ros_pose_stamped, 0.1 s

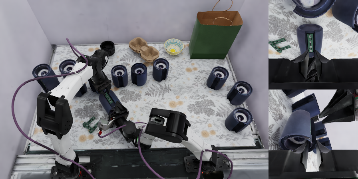R 293 98 81, 86 52 2, 18 -34 92, 18. L 349 144 127, 22 -2 -97, 48 -87 12, 18. Camera -178 11 952, 54 -1 -84, -6 -100 -3
right_pose: {position: {x: 0.2935, y: 0.0978, z: 0.0814}, orientation: {x: 0.456, y: 0.530, z: 0.680, w: 0.222}}
right_gripper: {position: 0.0179}
left_pose: {position: {x: 0.3489, y: 0.1444, z: 0.1274}, orientation: {x: 0.960, y: 0.257, z: 0.107, w: 0.036}}
left_gripper: {position: 0.0175}

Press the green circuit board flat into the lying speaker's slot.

right_pose: {position: {x: 0.2935, y: 0.0976, z: 0.0813}, orientation: {x: 0.455, y: 0.530, z: 0.680, w: 0.223}}
right_gripper: {position: 0.0000}
left_pose: {position: {x: 0.3470, y: 0.1458, z: 0.1339}, orientation: {x: 0.959, y: 0.256, z: 0.111, w: 0.038}}
left_gripper: {position: 0.0180}
